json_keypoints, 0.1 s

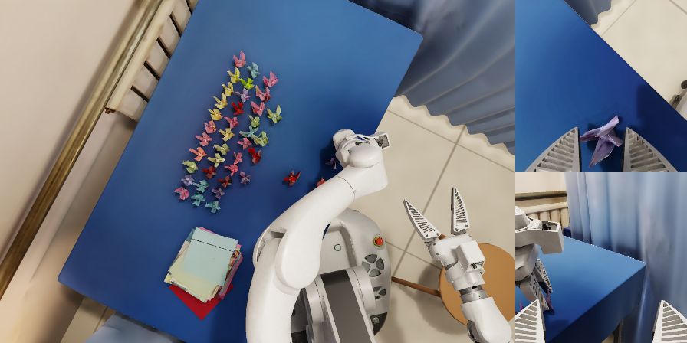R 336 -249 210, 93 2 -38, 3 -100 0, 119. L 535 -95 48, 20 -12 -97, -98 -11 -19, 46. Camera 444 184 1269, 5 0 -100, -21 -98 -1
{"right": {"points": [224.7, -251.9, 255.6, 334.0, -179.5, 210.3, 337.8, -318.4, 210.6]}, "left": {"points": [511.5, -80.7, 164.4, 503.2, -98.9, 41.5, 567.8, -91.3, 53.9]}}

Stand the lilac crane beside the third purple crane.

{"left": {"points": [515.0, -80.2, 164.2, 508.2, -98.4, 41.4, 571.5, -91.2, 54.0]}}
